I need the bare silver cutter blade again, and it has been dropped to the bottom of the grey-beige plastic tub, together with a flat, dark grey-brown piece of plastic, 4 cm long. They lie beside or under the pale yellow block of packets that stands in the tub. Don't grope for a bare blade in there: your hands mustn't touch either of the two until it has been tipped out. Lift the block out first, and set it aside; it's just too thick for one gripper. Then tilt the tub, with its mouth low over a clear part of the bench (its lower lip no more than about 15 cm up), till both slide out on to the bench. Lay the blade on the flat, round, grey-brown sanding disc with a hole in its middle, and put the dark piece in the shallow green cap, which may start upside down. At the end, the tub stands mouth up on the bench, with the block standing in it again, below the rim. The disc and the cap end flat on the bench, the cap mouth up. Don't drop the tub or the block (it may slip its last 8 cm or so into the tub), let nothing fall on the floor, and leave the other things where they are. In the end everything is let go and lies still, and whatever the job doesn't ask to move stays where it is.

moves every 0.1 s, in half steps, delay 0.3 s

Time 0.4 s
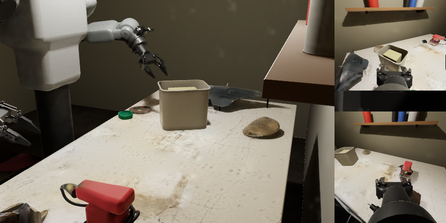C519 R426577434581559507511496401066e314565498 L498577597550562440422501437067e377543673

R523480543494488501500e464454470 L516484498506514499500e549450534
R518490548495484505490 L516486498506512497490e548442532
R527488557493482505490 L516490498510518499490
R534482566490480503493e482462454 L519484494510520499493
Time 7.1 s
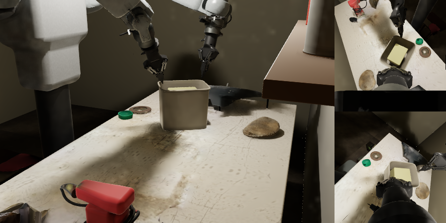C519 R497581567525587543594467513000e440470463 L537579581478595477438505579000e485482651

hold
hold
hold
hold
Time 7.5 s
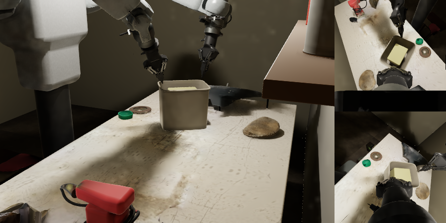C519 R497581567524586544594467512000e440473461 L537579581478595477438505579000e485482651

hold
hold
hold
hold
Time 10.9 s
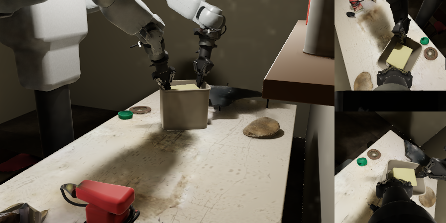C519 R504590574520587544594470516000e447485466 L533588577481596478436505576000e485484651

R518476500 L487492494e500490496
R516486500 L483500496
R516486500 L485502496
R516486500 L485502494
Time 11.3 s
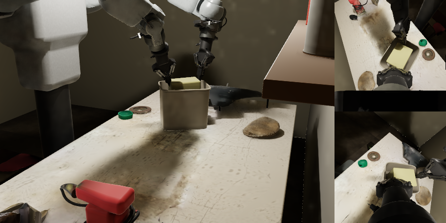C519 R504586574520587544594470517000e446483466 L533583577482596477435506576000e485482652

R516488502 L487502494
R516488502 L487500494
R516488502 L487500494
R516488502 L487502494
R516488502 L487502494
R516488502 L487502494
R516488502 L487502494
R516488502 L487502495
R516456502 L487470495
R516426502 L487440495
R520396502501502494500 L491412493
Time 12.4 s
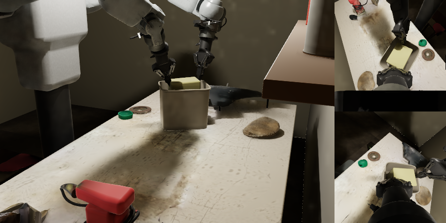C519 R504586574520587544594470516000e446482465 L533583577482596478436506576000e484480652

R520386500501502494500 L489402491
R520380502501502494500 L491396491
R522380501501502494500e470424506 L491396493e481446496
R518386486501500492500e462424499 L488404481e484440486
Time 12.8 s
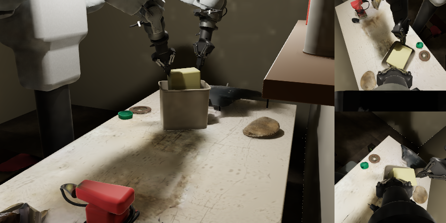C519 R503571574520588544594471516000e443474465 L532568577481596478436505576000e482475652

R516392468499500490500 L482410472
R506432447501500492500 L472450453500498502500
R500466436501498494500 L466484438
R495488430 L460502436500500504500e503464461
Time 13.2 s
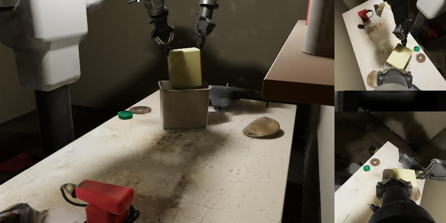C519 R502551571519588544594471518000e437463463 L531548574481596477436505576000e479466651

R497490430501500494500e450484456 L460504436498500504500e503460457
R495490428501498494500e446486454 L460504438500498504500
R497490428 L461504442
R495490428501500494500 L460504438500500502500
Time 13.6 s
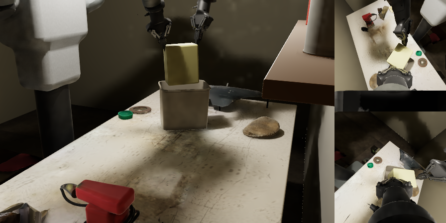C519 R498548560518587546593470521000e428460455 L527546562482595476433506574000e480461645

R493492428501498494500 L458504433
R494492430 L458504437500500504500e507480457
R494496432502500496500 L458508437e507480455
R492498431502498496500 L458514437500498504500
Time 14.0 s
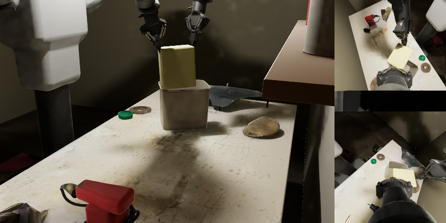C519 R493549546517587546592469523000e419460446 L522546550484596476431506572000e481456638

R494500434 L459514441
R495512440502500496500 L459526445500500504500
R495526440 L461536442
R491528447502500498500 L459540449500502504500
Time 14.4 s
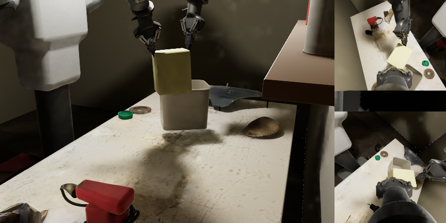C519 R489550533516587546592470525000e409462439 L518548538484596475428506570000e483454629

R495538456 L462548456
R499550462502500496500 L465558462498500504500
R498552468 L466560468
R499554474502500498500 L466562472
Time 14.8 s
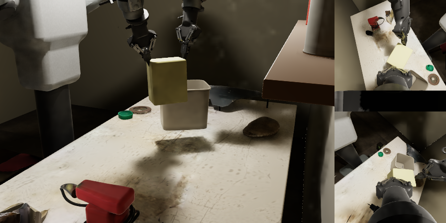C519 R486557522516587547591469527000e403467433 L514556528485596475427507568000e486456622

R501558478 L469566474
R502556482 L471564477501502506500
R504556481 L471564479
R504560481502500496500 L473568479500500504500
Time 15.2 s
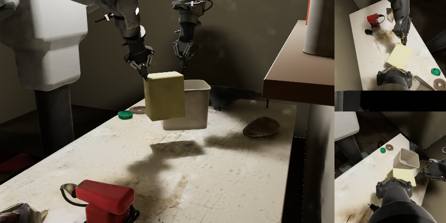C519 R484570516515587547591469528000e401472430 L512569523485595474426507567000e490461616

R504558481 L474566481
R506558485 L476566485
R511562489 L480570486
R509546493 L479556491e515542488
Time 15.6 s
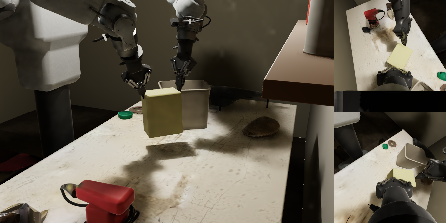C519 R482583513515587547590469529000e402477429 L510582519485595474426506567000e493467611

R510528499 L479538494e511532495
R514518502 L485524494
R514514502 L485518494
R510514501 L479518494
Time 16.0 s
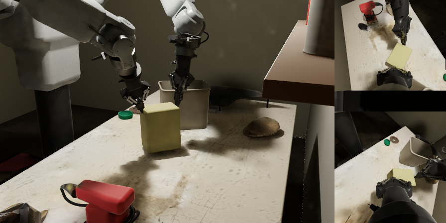C519 R481594511515587547591469529000e404482428 L509593518485596475426506567000e496474608

R508506501 L475514497
R508500503 L474510501501504506500
R502498500 L480508504501504506500
R494498499 L489508505503504506500
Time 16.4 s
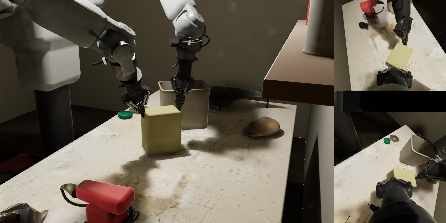C519 R482597511516587547591468528000e405483428 L511595517486595473425507566000e496476607

R490498497 L495508509
R485496496 L505506507
R484484488 L509490511
R486472482 L512474513
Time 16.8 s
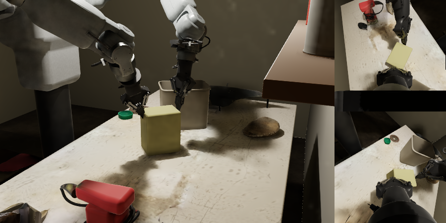C519 R481596510517586547590467528000e403483428 L510595517483595474426505567000e496476607

R488448471 L514444518
R487430461 L513424523
R494438466 L510434517498500498540
R499456478 L505456509498500500540
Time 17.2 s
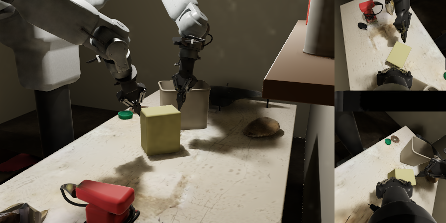C519 R478591507516587547590468529000e397481426 L512590520483595475426504568000e495474609

R497478492 L497484508500500502535
R500492500 L498496502500500500516
R498498504 L498500500500500500505
R498498502
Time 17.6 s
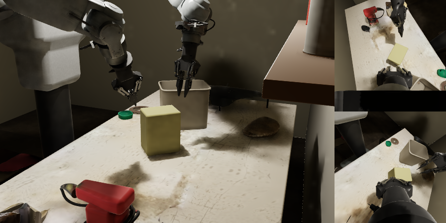C519 R477582501517587547590467528000e390479425 L514580523483595474426505567039e494469614

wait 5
L523496525500488500500e494494521
L576486592500458498500e480480571
L626478676498422500500e459472630
L631480734497402504500e437478663
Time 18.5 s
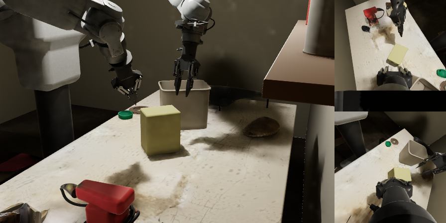C519 R477582502517586547590467528000e390479425 L515580524484595474425505565043e492467620

L596496742493402509500e425496662
L547510702492420513500e430510634
L512514628493450511500e452514582
L500506546497480504500e480506533
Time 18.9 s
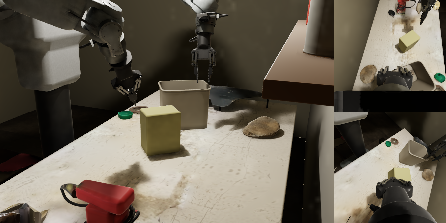C519 R477582502517586547590467528000e390479425 L540576566502594465400504506043e483465642

L497500504
hold
hold
hold
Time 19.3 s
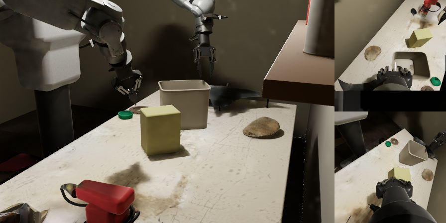C519 R477582502517586547590467528000e390479425 L542578582505593463401499484043e476466655

L503516492500502500500
L508534485500506500500
L506542485
L505540487
L502540486
L502542486
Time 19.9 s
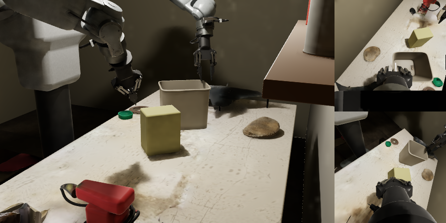C519 R477582502517586547590467528000e390479425 L543583579504593463401499486043e479468653

L502542486e521510473
L502540486e519510474
L502526496502500500460
L500512502500498500460
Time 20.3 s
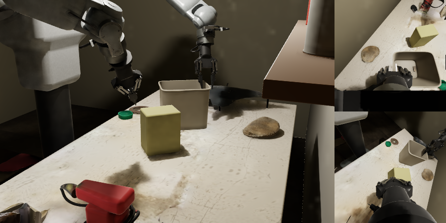C519 R477582502517586547590467528000e390479425 L543591576504593462401499486043e482471649

L502502500500500500469
L500500500500500500489
L500502502500500500491
L500502502500500500491
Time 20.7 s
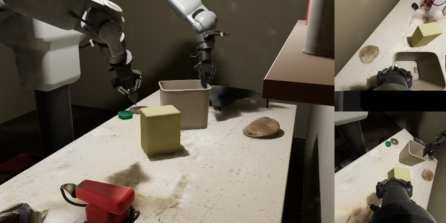C519 R477582502517586547590467528000e390479425 L543594575504593463401499486010e484472647

L500502502500500500491
L500482502
L500460502
L502442500
L500438498
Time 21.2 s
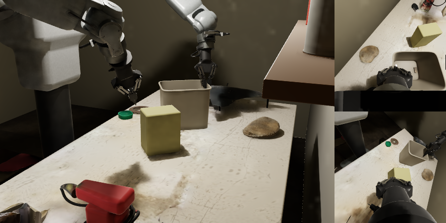C519 R477582502517586547590467528000e390479425 L543593575504593463401498486009e483470647

L498462498
L498488500
L496500500
hold
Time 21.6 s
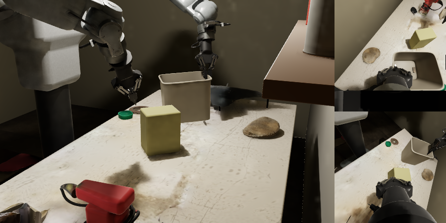C519 R477582502517586547590467528000e390479425 L544583575505593463401500486008e481467649

hold
hold
hold
hold
hold
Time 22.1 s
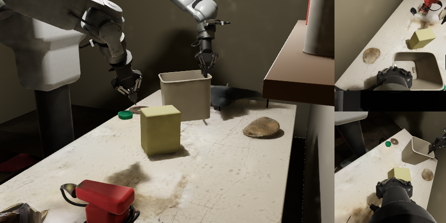C519 R477582502517586547590467528000e390479425 L543583575504593463401499486008e480466649

hold
L502476484501506488493
L506454469499512478493
L505446457498518470493
L507452455498520468493
L500454452498520470493
L502454453498518468493
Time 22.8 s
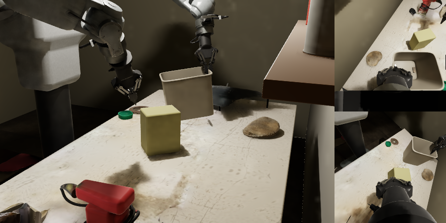C519 R477582502517586547590467528000e390479425 L545576570515592463401513493008e478463650

L500458454498520468493
L497460456496520468493e485482506
L493464461494518468493e483486512
L488470465494518468493
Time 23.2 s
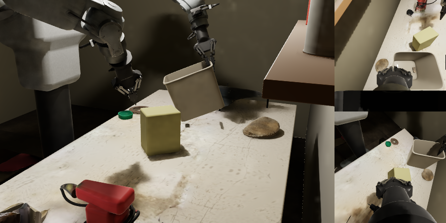C519 R477582502517586547590467528000e390479425 L547567561531586459407536506008e475460652

L482476468494518468493
L478480470492518469493
L472482471490518469493
L471486475490518471493
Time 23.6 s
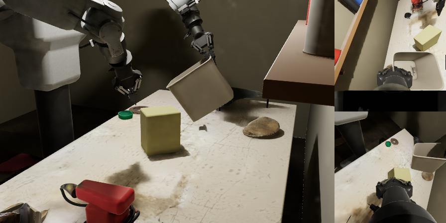C519 R477582502517586547590467528000e390479425 L546559554545575451420558516008e472459655

L467490476490518471493
L467490480488516471493
L462498483486516471493
L460502487486516471493
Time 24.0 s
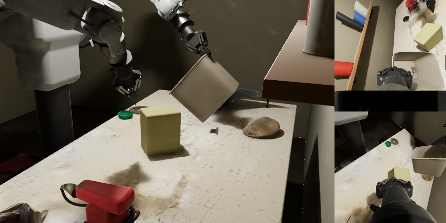C519 R477582502517586547590467528000e390479425 L541555548555557439441578520008e469463660

L457508491487516473493
L459508493486514471493
L456516501484512472493
L455522508484512472493
